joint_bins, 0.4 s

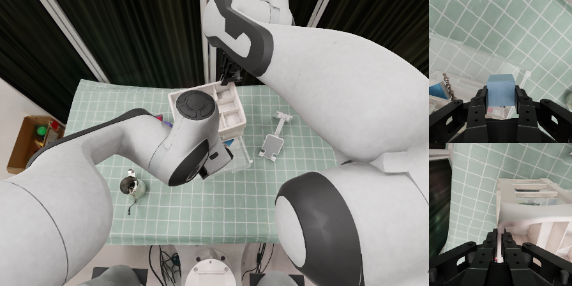R joints 9 23 3 -95 16 115 31, 629 -62 247, -9 26 -96, -95 -32 0, 5. L joints -4 -6 -30 -144 -3 139 66, 379 0 174, 0 1 -100, -62 79 1, 31. Camera 166 -40 848, 38 0 -93, 3 -100 1

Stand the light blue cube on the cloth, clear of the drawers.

128 128 128 128 128 128 128 1 129 100 143 100 114 129 133 1
